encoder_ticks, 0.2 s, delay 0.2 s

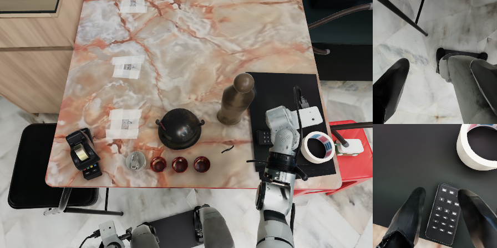R joints -46 -31 -29 34 70 28 -87, 311 -383 403, 8 -46 -88, -100 0 -9, 36. L joints -14 11 8 81 -3 -3 -5, 153 226 88, 36 9 -93, 12 -99 -5, 75. Camera 144 -33 1080, 35 -9 -93, -25 -97 0
1519,1690,1716,2435,2850,2364,1064,36,1891,2176,2136,2966,2010,2013,1988,75

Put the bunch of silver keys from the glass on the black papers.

1787,1789,1707,1964,2945,2546,1166,32,1891,2176,2136,2966,2010,2013,1988,75
